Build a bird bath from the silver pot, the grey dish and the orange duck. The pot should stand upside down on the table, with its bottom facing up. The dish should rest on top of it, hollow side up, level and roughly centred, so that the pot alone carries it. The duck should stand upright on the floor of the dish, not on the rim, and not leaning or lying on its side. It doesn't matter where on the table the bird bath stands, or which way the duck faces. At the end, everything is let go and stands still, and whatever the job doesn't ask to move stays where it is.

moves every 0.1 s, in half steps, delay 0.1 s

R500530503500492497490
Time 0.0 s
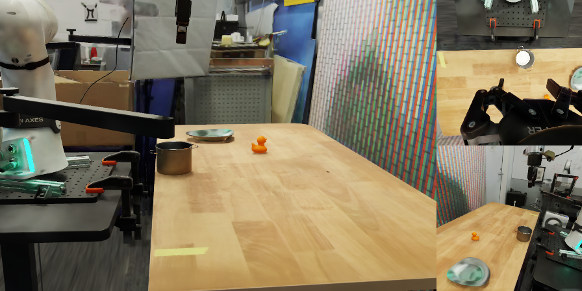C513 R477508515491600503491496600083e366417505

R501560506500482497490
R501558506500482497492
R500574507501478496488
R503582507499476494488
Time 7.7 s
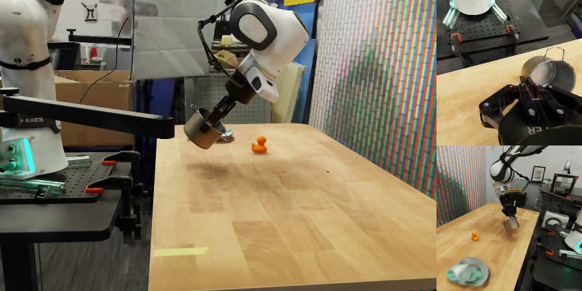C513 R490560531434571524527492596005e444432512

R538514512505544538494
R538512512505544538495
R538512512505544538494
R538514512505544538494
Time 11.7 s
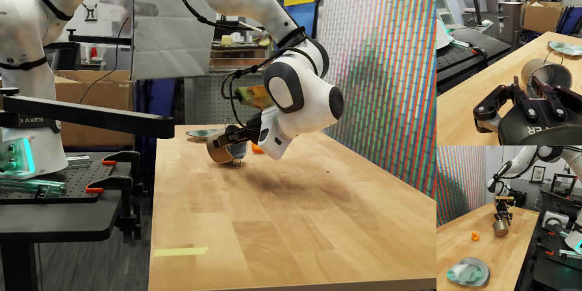C513 R502568533432540561567500574029e464457502

R516462487493470473507
R499456504492462467507
R490454517492456463508
R486454520492456460500
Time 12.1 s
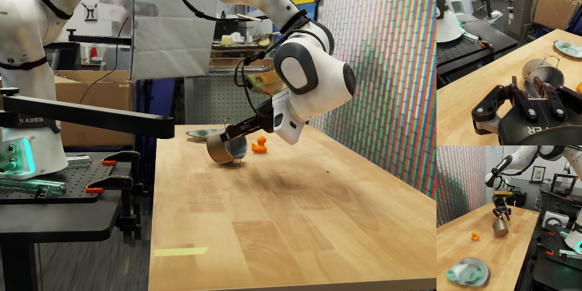C513 R504562531428550548554496584037e461453504

R482458519491456457506
R475460514494456457500
R472460512494456457506
R470460511494456457500
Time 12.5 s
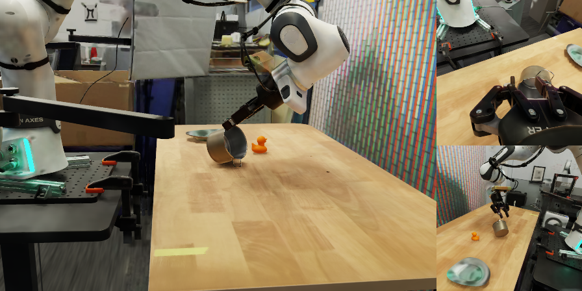C513 R504556535430565529532493594043e455443511

R470464511494456457506
R470468511496456458500
R472478512495456459506
R472486512495456459500
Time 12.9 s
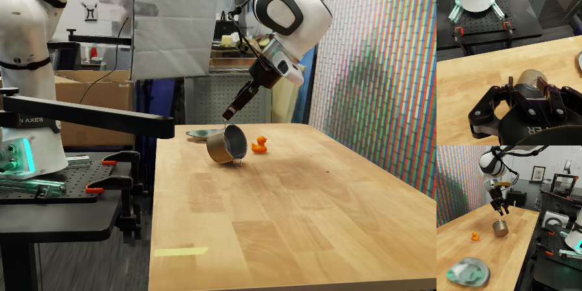C513 R503551537439578511510494599050e445433515

R474496513495454459506
R474502516497454459500
R476506517497454459507
R477508515496452460500
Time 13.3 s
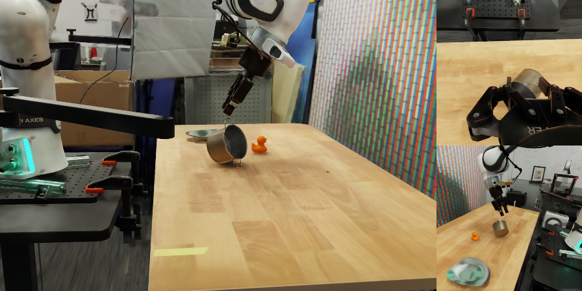C513 R503550540453588495488499599057e436427518

R477508515496452460507
R478508517496452460500
R478508517496452460507
R478506517496452460500
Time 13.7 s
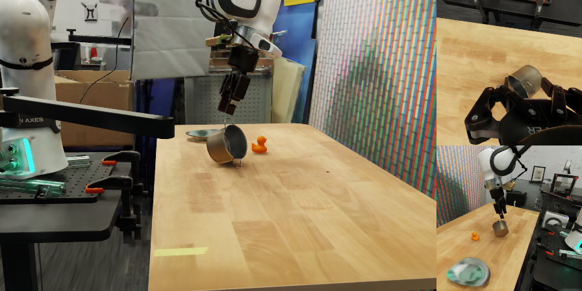C513 R503552543472594482467508594066e428422519

R477504515495452462507
R476504517495454462500
R476504520495456462507
R476502520497458463500
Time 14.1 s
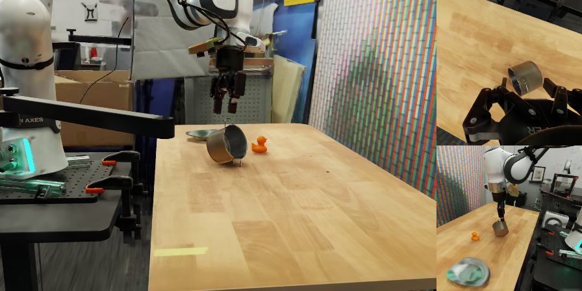C513 R502554546494596473448520583074e421419520

R477500515500468473500
R478498514500472476500
R481498513500470476500
R482500514500472476500
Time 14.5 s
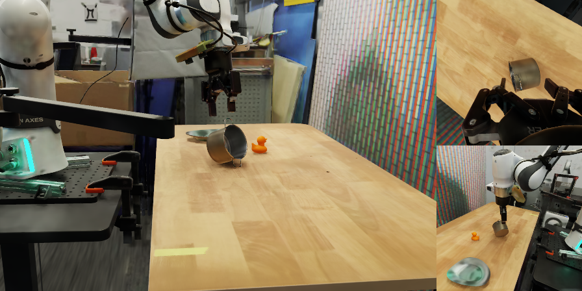C513 R502555548512595471439530573077e417417519

R477500518502472477506
R476500520502472477506
R477498515502478484500
R476496510504486491500
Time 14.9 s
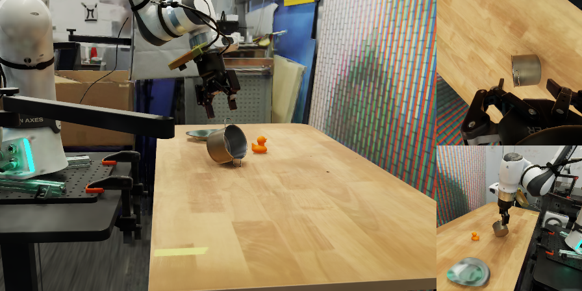C513 R502556550524592470434538565083e415417519

R477494508505492496500
R481492506505494496500
R483492507507496497500
R481494506507496497500
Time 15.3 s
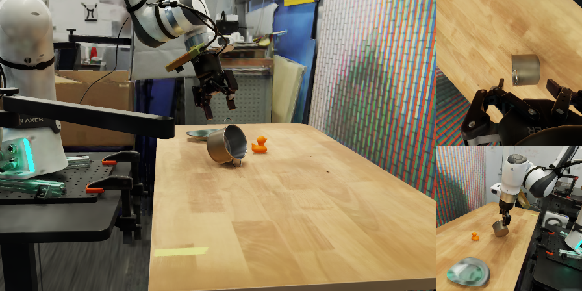C513 R501556550527592471433540563083e414416519

R483494503
R487496501
R493496500
hold
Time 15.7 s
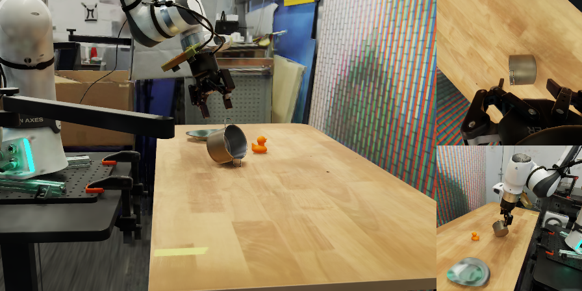C513 R499555551528592474433539563083e412416518

hold
R504502501
R504504501
R504504501
R504504501
R504504501
R504504501
R504504501
R503504502
R503504502
R510520500499496502500
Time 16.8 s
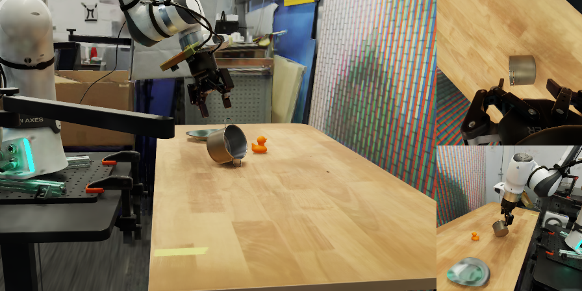C513 R499555551529592474433539563083e412416518

R516536494499492502500
R521550491499492502500
R523558489500492500500
R523556489
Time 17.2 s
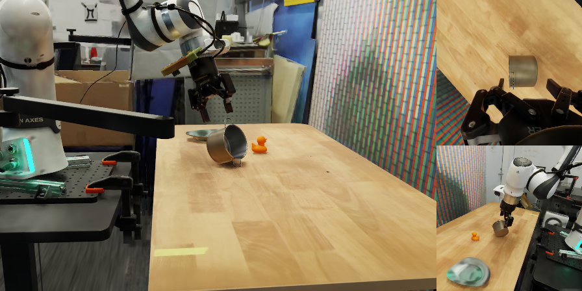C513 R500560550530592475430539560083e416417519

R523552489
R521542491
R522532493
R518520496
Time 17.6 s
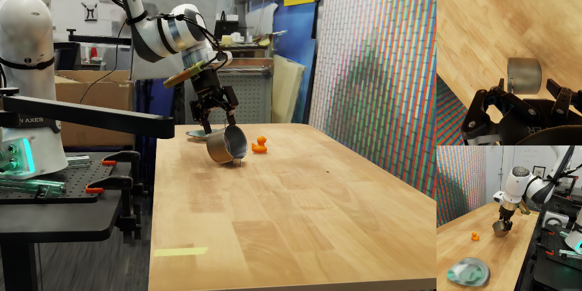C513 R502567548530592475429539559083e422420521

R514510498
R511502498
R508498499
R508498499
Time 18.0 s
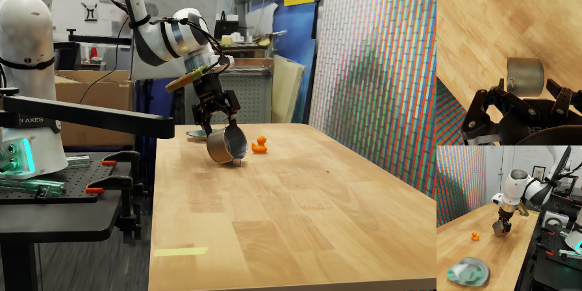C513 R503569548530592475429539559083e424421521

R507498497
R503500500500500500460
R500500500499500502460
R498502503499500502460
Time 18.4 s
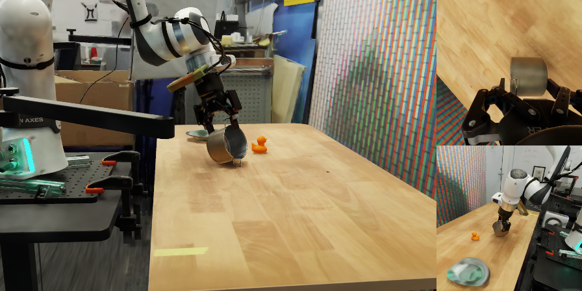C513 R504568547530592475430539559071e424421521

R498500503499500502460
R497502500499500502460
R498502499499500502460
R498500499499500502460
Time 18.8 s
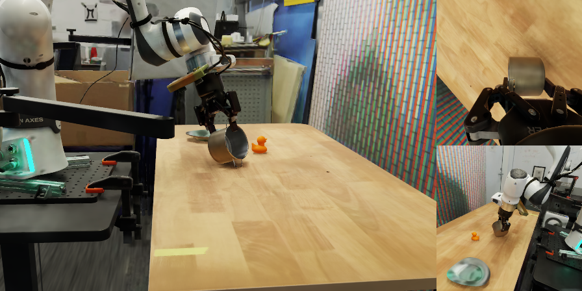C513 R504568548530592475430539559069e424421521

hold
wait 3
R500486497507500510490
R501470496514500518490
R502464494524500529490
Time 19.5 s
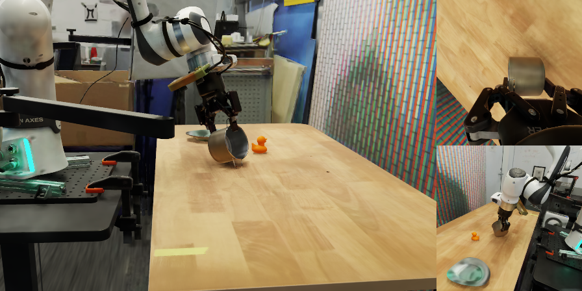C513 R504568548525594477428534561069e424420520

R500460493531500532490
R504460491534500534490
R508460489534498534490
R508462489534498534490
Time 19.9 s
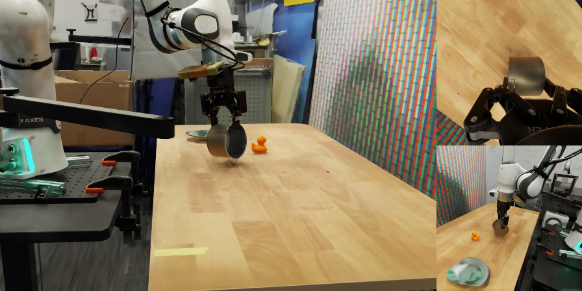C513 R504565547505600494425508566069e424420517

R509464491535498537490
R512470494535500537490
R515478493535500537490
R518490496537500538490
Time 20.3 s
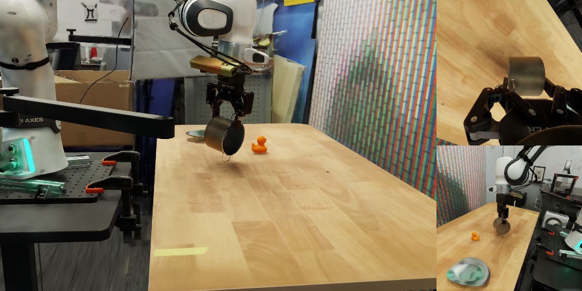C513 R504560546485598512427480565069e427421513

R521500495537500538490
R521506495537502538490
R523508495535502540490
R523512495537502541490
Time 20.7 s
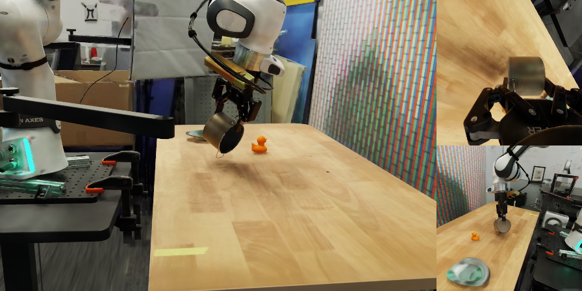C513 R504560546468590528433457560069e434425509

R523514495537502541490
R523520495537502541490
R522526493537502541490
R522532493537502541490
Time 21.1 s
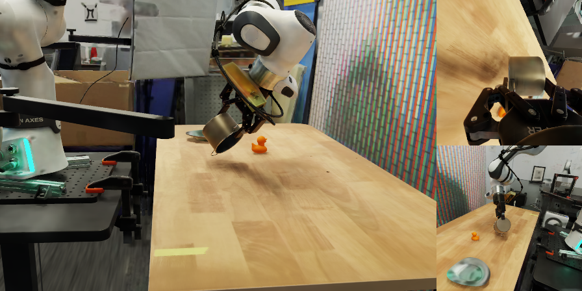C513 R505562545448572547447430548069e448436503

R522536493537504541490
R520528492524502529490
R519528491522502528490
R516522492519500526490
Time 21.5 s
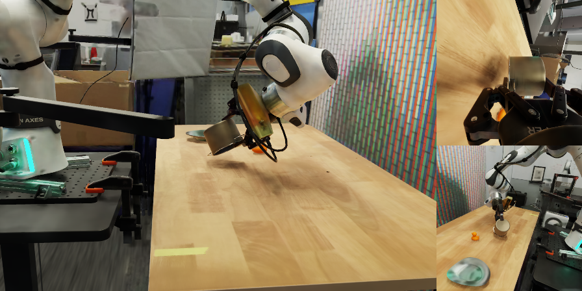C513 R506567545438553558461415535069e459450496

R515516493517500524490
R513518492512500518490
R510522490507500515490
R507522490503500512490
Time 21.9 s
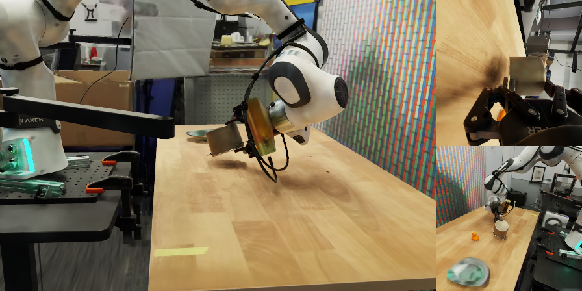C513 R507569545434541563469409526069e464460493

R504520491502500511490
R504512491500500507490
R503508490497500505490
R500502490495500504490
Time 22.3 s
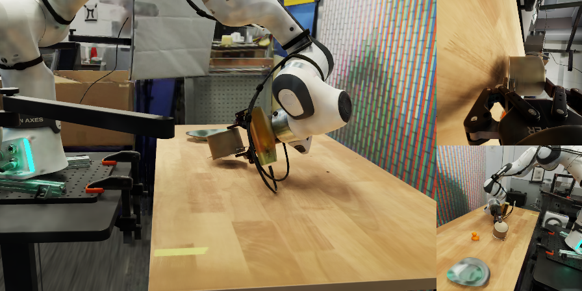C513 R508571545433537564471407524069e466465493

R498500489495500504490
R498500489495500504490
R497500488495500504490
R495500489495500504490
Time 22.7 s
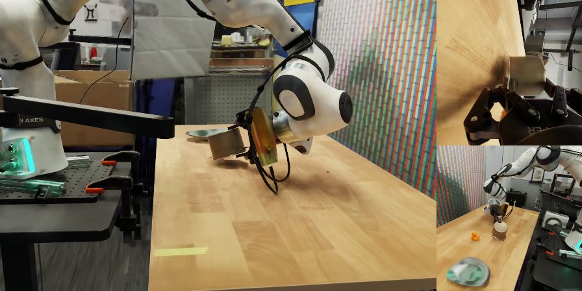C513 R508571545433537564471407523069e466465492

R497502490495500504490
R496502492495500504490
R497504493495498504490
R498504496
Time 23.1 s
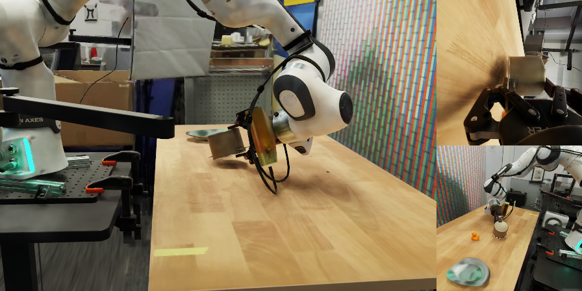C513 R508571544433536564473407524069e466465492

R500504497
R498504499
R498504499
R498504499
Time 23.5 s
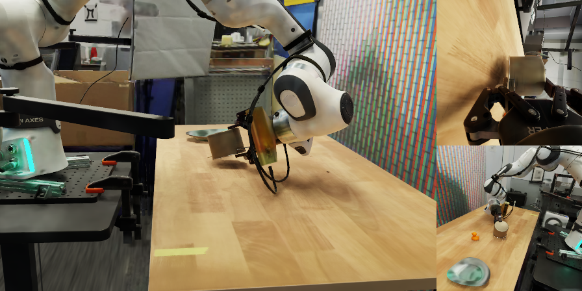C513 R508571544432537564473407525069e466466492

hold
hold
hold
R500500500500500500514
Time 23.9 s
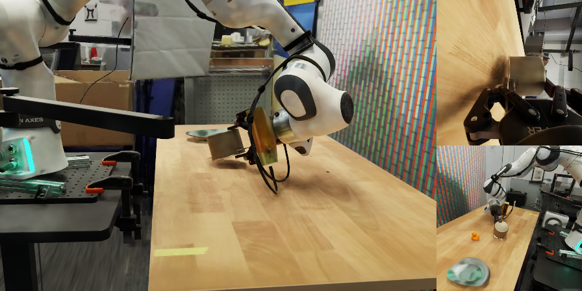C513 R508571544432537563473407526069e467466493

R500500500500502500514
R500502500500502500514
R500504500500502500509
R504512498
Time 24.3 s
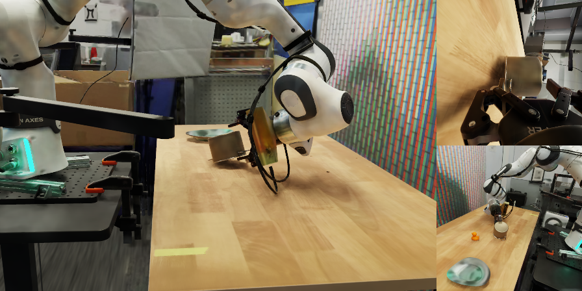C513 R508572544432537563473407526083e467466493

R506520495
R522518483
R535516471
R530510475
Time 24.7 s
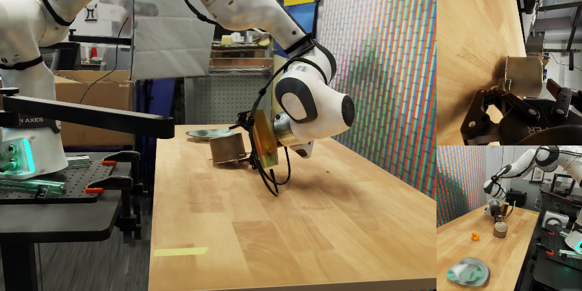C513 R509573542432537563473407526083e467468492

R534506473
R533504474
R533502474
R527502480
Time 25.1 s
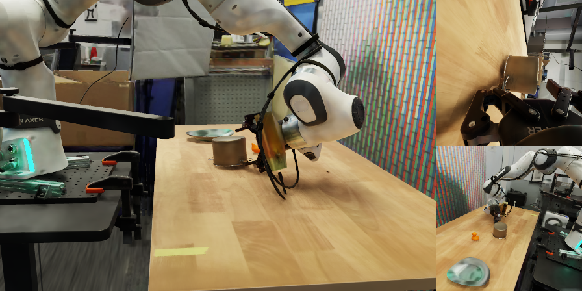C513 R513574538432538563473407526083e469472492

R523504482
R520504482
R519504484
R519504484
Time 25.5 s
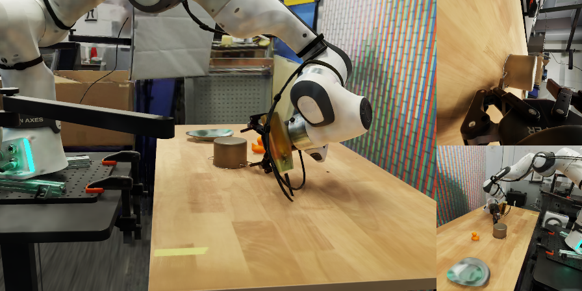C513 R516574536432537563473407526083e469476491

R520504485
R520504485
R516504487
R511504491
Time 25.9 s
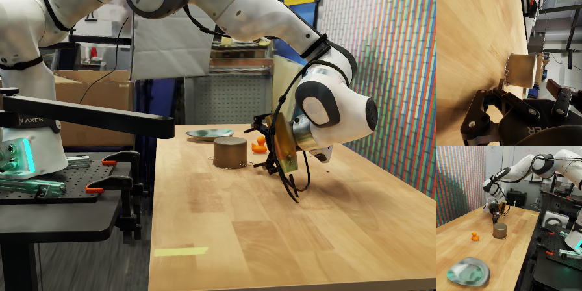C513 R518573534432537563473407526083e470478490

R506504495
R505504496
R502504497
R502504497
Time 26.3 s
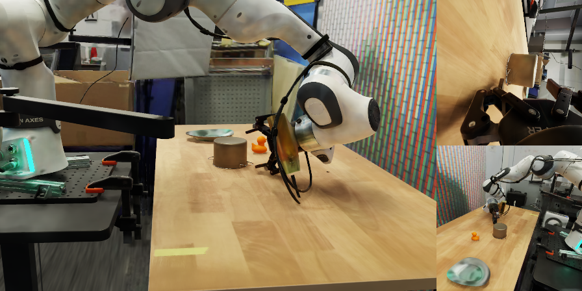C513 R519574534432537563473407526083e470479490

R502502497
hold
hold
hold
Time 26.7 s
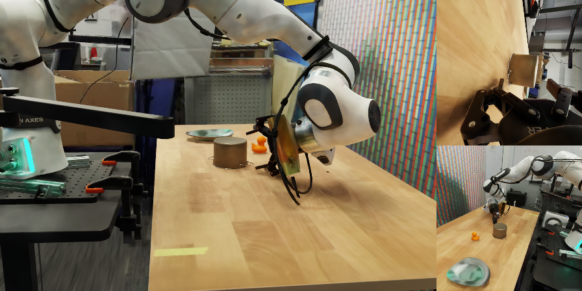C513 R519574533432537563473407526083e470480490

R501498506
R501498506
hold
hold
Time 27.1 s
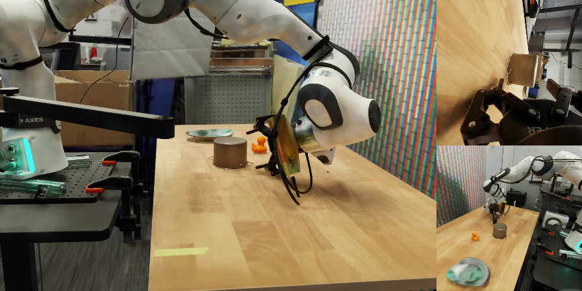C513 R519574533432537563473407526083e470480490

hold
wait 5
R498468506498506499500
R496434512497512498500
R488392531495524497491
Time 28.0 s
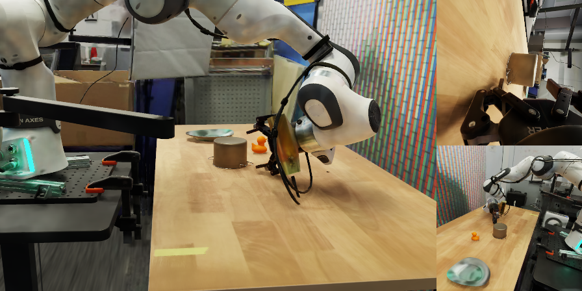C513 R520572534433537564474407526083e469476489

R478360548493536495491
R458376566491542496485
R437408575490542497492
R420442581488542499494
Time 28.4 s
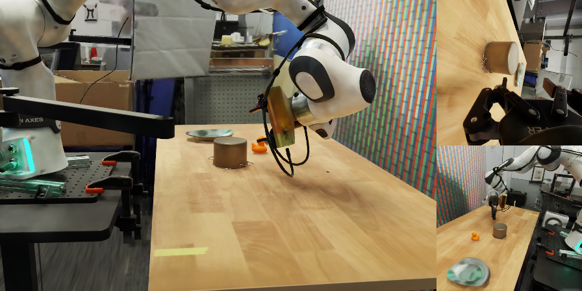C513 R521555542444539573477408531065e463461489

R424472561490532500500
R424488561491532499492
R430496563490536497492
R433496573491540496494
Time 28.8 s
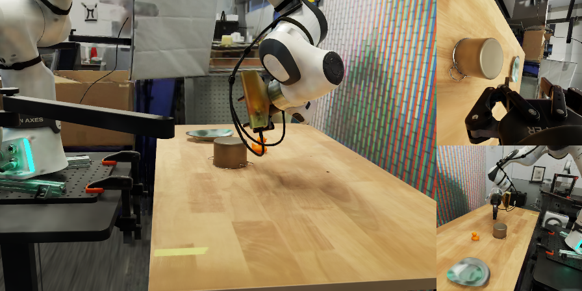C513 R514553553455540580482408536057e455445492

R439496557491532496500
R438494556489532495492
R441494559487532493492
R438496566489536492494
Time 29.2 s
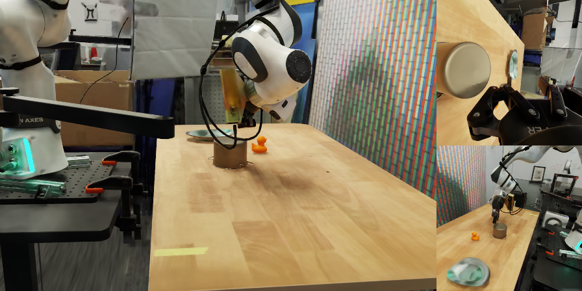C513 R507552565466541585490409540049e449437496

R444496551489530492500
R441498549487530491492
R442498550485532490492
R441500556485534490493
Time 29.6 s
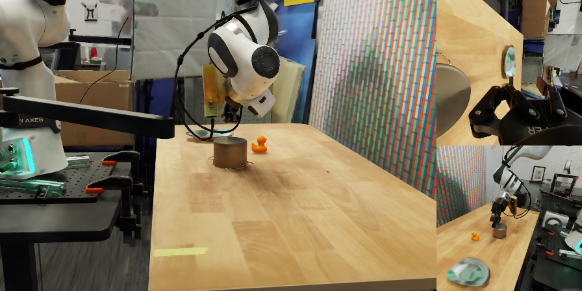C513 R501552577479543588496410543041e442431502

R447500540487528491500
R445510539484530491491
R449518540484534491491
R447524546484536491494
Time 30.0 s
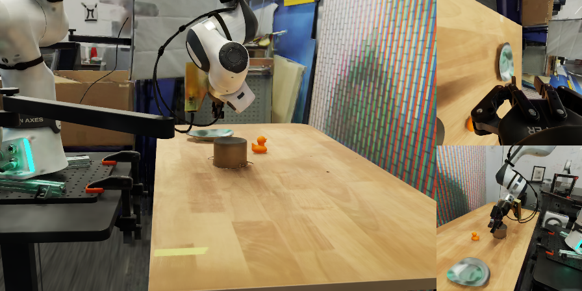C513 R496553588492545589501411545032e437426507

R453522528486528492500
R457540519486526492493
R470552508486528492493
R474562506486528492494
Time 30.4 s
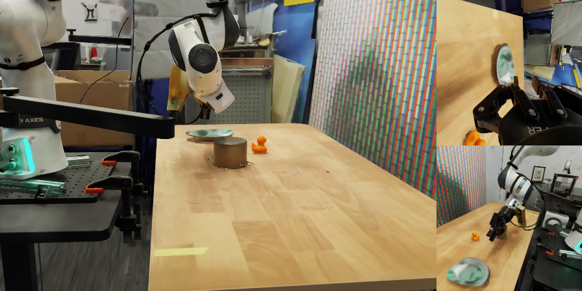C513 R490557597504547588507412547025e435425512

R473566503487524493500
R480554498487516493500
R484552491488514496500
R491548489488512496500
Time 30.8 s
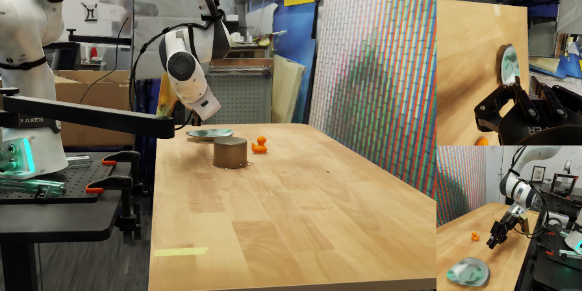C513 R486563601513549586511413548024e437427515

R494544488489512495500
R495540489489510495500
R497538488489510495500
R499536487488508496500
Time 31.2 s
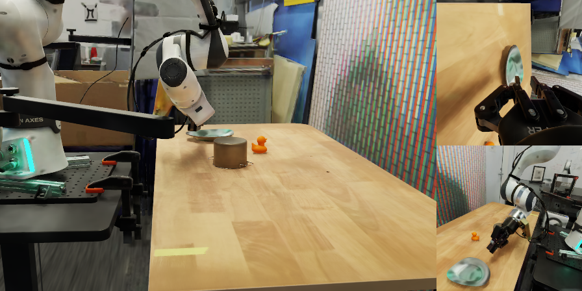C513 R485566602516549585513413548024e439429516

R500536486488508496500
R500536486488508496500
R502534484489508495500
R501528481489506495500
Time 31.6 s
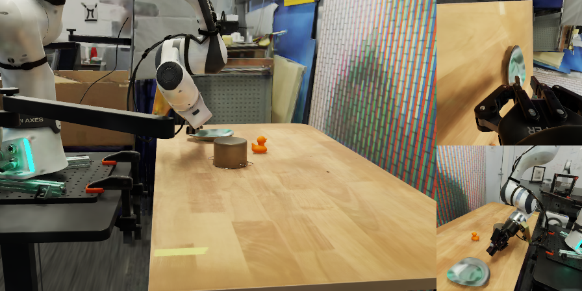C513 R485569603518550585514413548024e441430516

R502524477488504496500
R503520475488504496500
R503518475488504496500
R503518475488502496500
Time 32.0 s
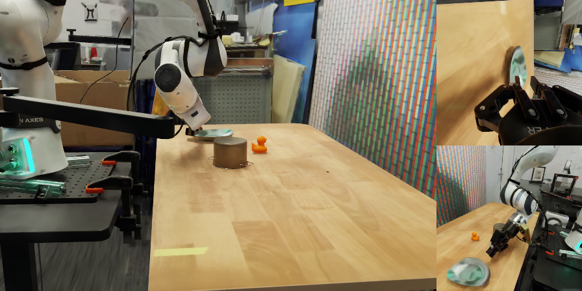C513 R485571603520550584514414548024e442431517

R501514481491502496500
R499508487494502498500
R500502493
R498498496
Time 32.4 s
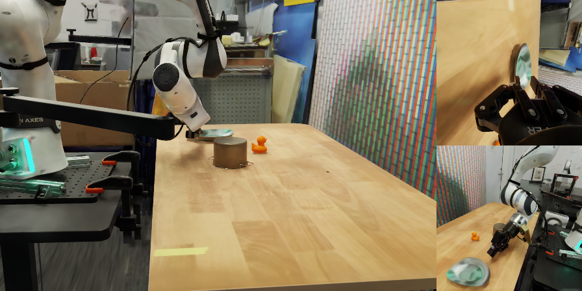C513 R485573601521553582514415552024e442431517

R500496497
R500494497
R500494497
R498494499
R498496499
R497496498
